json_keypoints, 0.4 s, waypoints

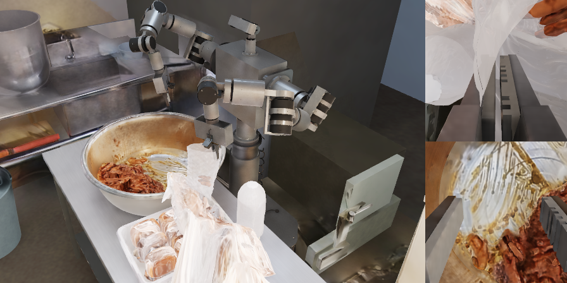R 329 -195 399, -14 17 -98, 60 80 6, 37. L 416 337 431, -3 13 -99, 26 -96 -13, 3. Camera 1127 1361 1354, -46 -68 -56, -83 56 0
{"right": {"points": [344.8, -215.8, 516.5, 311.7, -217.9, 397.7, 345.5, -172.4, 401.0]}, "left": {"points": [420.2, 321.9, 550.1, 419.1, 326.3, 429.6, 413.1, 347.9, 432.6]}}

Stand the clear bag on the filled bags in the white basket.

{"right": {"points": [344.8, -215.5, 516.5, 311.7, -218.0, 397.7, 345.7, -172.2, 401.0]}, "left": {"points": [507.9, 347.4, 515.3, 506.9, 354.0, 395.0, 502.0, 373.2, 397.8]}}
